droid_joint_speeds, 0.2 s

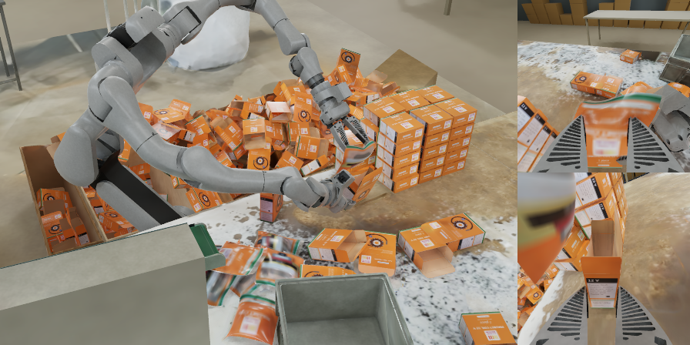R joints 3 -11 -59 -49 44 -33 40, 618 170 56, 17 81 -56, 82 -43 -37, 51. L joints -83 71 153 -117 -99 14 9, 634 209 227, 68 -36 -64, -47 -88 0, 75. Camera 908 -1462 1270, -28 78 -56, 94 34 0

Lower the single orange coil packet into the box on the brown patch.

[-0.01, -0.01, 0.00, -0.01, 0.00, 0.00, 0.00, 0.61, 0.75, 0.15, 0.06, 0.06, 0.69, -1.30, 0.01, 0.42]
